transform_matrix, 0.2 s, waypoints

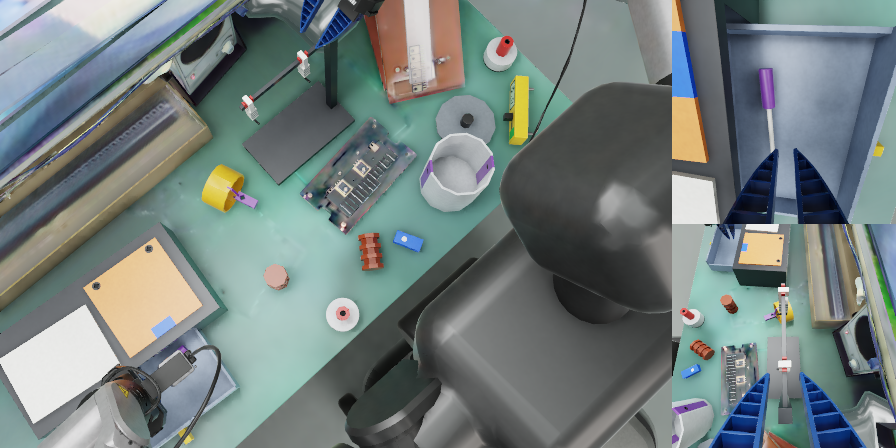R 483 -71 342, 1 64 -77, 100 0 1, 30. L 284 498 80, 9 -6 -99, -100 1 -9, 15. Camera 124 212 1202, 14 -13 -98, -67 -74 0
right matrix: -0.001 1.000 0.007 0.483 0.772 -0.004 0.636 -0.071 0.636 0.006 -0.772 0.342; gripper: 0.030
left matrix: -0.013 -0.996 0.090 0.284 -0.998 0.007 -0.061 0.498 0.060 -0.091 -0.994 0.080; gripper: 0.015

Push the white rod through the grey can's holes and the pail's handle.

right matrix: -0.002 1.000 0.008 0.483 0.772 -0.003 0.636 -0.071 0.636 0.007 -0.772 0.342
left matrix: -0.082 -0.967 0.241 0.286 -0.996 0.071 -0.055 0.492 0.037 -0.245 -0.969 0.077
